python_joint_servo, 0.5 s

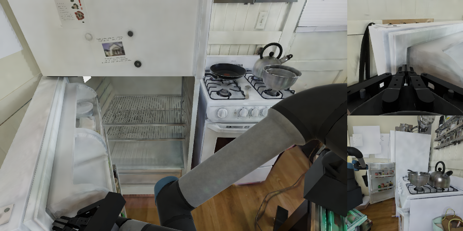R joints -130 -29 66 -201 -121 9, 589 700 161, 93 28 -25, 29 -96 0, 1. Camera 316 696 553, 45 -67 -59, -83 -56 0
arm.servo_j([-2.277, -0.499, 1.159, -3.501, -2.117, 0.163])
arm.gripper.move(0.001)

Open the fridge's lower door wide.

arm.servo_j([-2.270, -0.447, 1.050, -3.444, -2.110, 0.161])
arm.gripper.move(0.000)
